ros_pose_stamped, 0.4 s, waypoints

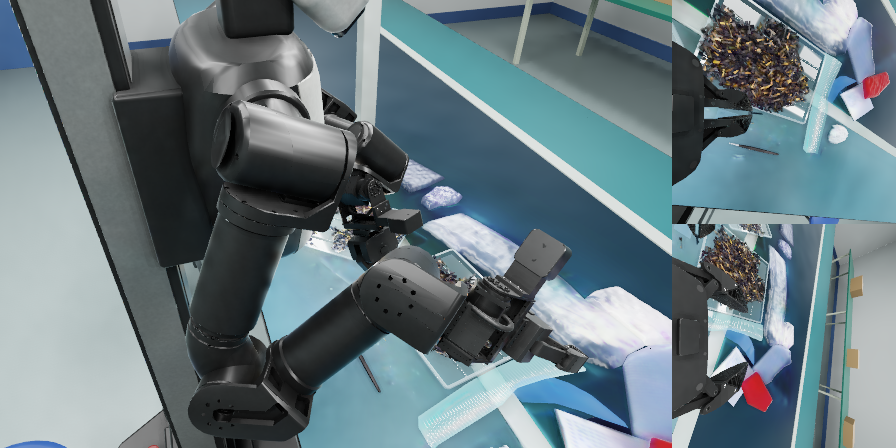R 372 -335 225, 77 21 -60, 27 -96 1, 92. L 236 -85 72, 17 -44 -88, -91 -42 3, 6. Camera -92 -696 812, 25 75 -61, 95 -32 0
right_pose: {position: {x: 0.3720, y: -0.3348, z: 0.2254}, orientation: {x: -0.885, y: -0.126, z: -0.444, w: 0.057}}
right_gripper: {position: 0.0924}
left_pose: {position: {x: 0.2356, y: -0.0855, z: 0.0716}, orientation: {x: 0.818, y: -0.522, z: 0.197, w: 0.142}}
left_gripper: {position: 0.0062}

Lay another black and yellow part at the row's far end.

left_pose: {position: {x: 0.2341, y: -0.2031, z: 0.0548}, orientation: {x: 0.767, y: -0.574, z: 0.229, w: 0.174}}
left_gripper: {position: 0.0000}
